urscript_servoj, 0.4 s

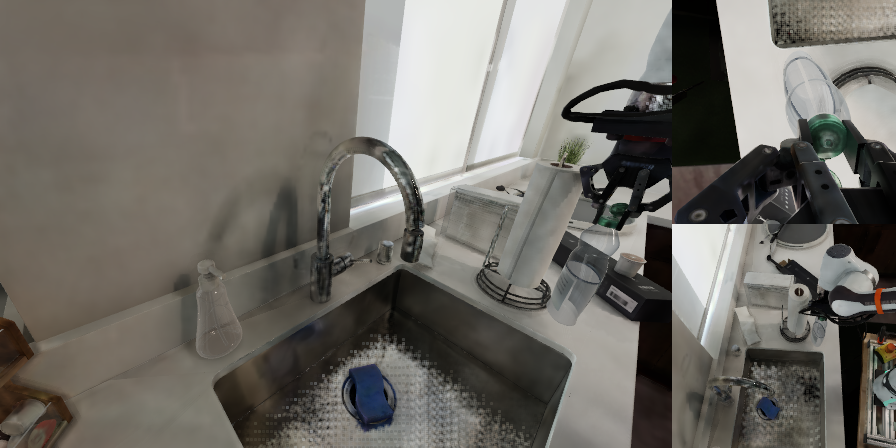R joints -16 -22 -10 -147 -4 124 64, 366 -172 257, -2 3 -100, 100 6 -2, 28. Camera 271 487 434, 75 -52 -42, -55 -83 5
servoj([-0.2707, -0.3861, -0.1725, -2.5584, -0.0700, 2.1591, 1.1153])
rq_move(174)

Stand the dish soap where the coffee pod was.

servoj([-0.3193, -0.3859, -0.2416, -2.5829, -0.1291, 2.2189, 0.9949])
rq_move(255)
